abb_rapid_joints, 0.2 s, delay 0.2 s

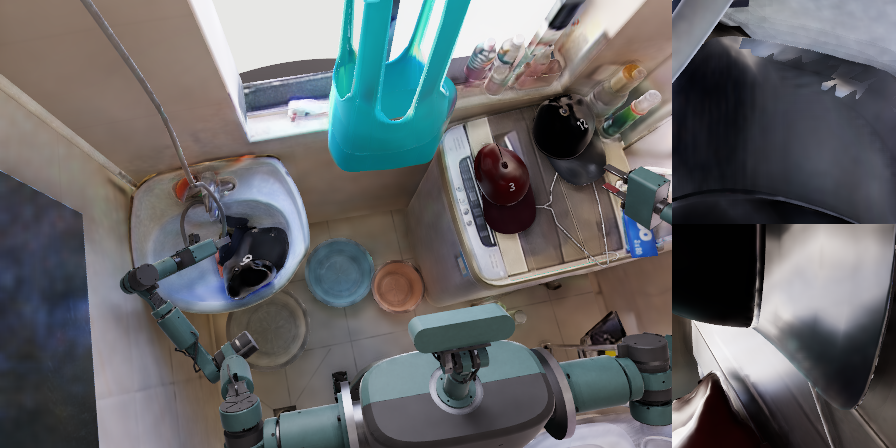R joints 136 -46 97 105 61 -69 -107, 449 -579 955, 77 30 -56, -50 -26 -82, 60. L joints -138 -78 64 -91 -51 103 2, 484 480 802, 39 -64 -67, 0 -72 69, 64. Camera 158 193 2127, 24 -4 -97, -17 -99 0
T_ROB_R: MoveAbsJ [136.4,-46.5,96.6,104.7,60.9,-68.8,-107.4], vmax, fine, tool0;
T_ROB_R: g_MoveTo 59.5;
T_ROB_L: MoveAbsJ [-138.3,-78.0,64.0,-90.8,-51.5,103.0,1.6], vmax, fine, tool0;
T_ROB_L: g_MoveTo 63.8;

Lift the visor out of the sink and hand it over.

T_ROB_R: g_MoveTo 59.8;
T_ROB_L: MoveAbsJ [-138.4,-76.2,69.0,-89.0,-48.4,101.1,7.0], vmax, fine, tool0;
T_ROB_L: g_MoveTo 64.0;
